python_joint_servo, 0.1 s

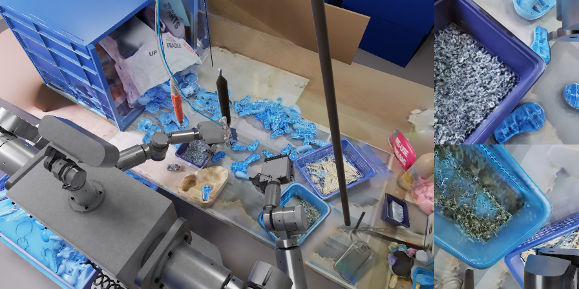R joints -90 79 -125 122 161 47 -5, 485 -281 174, 2 -31 -95, -99 10 -6, 81, tips -59 -48 147, -83 -141 146, -59 -159 143, -6 -90 64. L joints -108 -108 -80 54 -70 -18 -70, 554 30 107, -5 20 -98, 97 -24 -10, 81, tips -59 67 139, -74 156 130, -54 185 130, -11 105 32. Camera -97 -384 1211, 49 31 -82, 52 -85 -1
right.servo_j([-1.570, 1.376, -2.186, 2.122, 2.817, 0.820, -0.082])
right.gripper.move(0.081)
right.move_thumb(-0.059, -0.048, 0.147)
right.move_index(-0.083, -0.141, 0.146)
right.move_middle(-0.059, -0.159, 0.143)
right.move_ring(-0.006, -0.090, 0.064)
left.servo_j([-1.877, -1.878, -1.388, 0.946, -1.218, -0.309, -1.218])
left.gripper.move(0.081)
left.move_thumb(-0.059, 0.067, 0.139)
left.move_index(-0.074, 0.156, 0.130)
left.move_middle(-0.054, 0.185, 0.130)
left.move_ring(-0.011, 0.105, 0.032)

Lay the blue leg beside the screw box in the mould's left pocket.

right.gripper.move(0.083)
right.move_index(-0.083, -0.140, 0.146)
right.move_middle(-0.058, -0.158, 0.143)
left.servo_j([-1.881, -1.869, -1.375, 0.935, -1.242, -0.288, -1.199])
left.gripper.move(0.084)
left.move_thumb(-0.059, 0.068, 0.139)
